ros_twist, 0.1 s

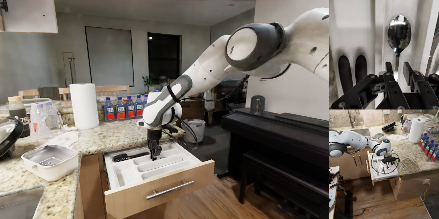R 722 166 -82, 6 5 -100, -100 2 -6, 20. Camera 30 451 344, 87 -44 -22, -46 -89 -2

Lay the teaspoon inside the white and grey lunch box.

twist: {linear: {x: -0.004, y: 0.002, z: -0.001}, angular: {x: 0.00, y: 0.00, z: 0.00}}
gripper: {position: 0.020}
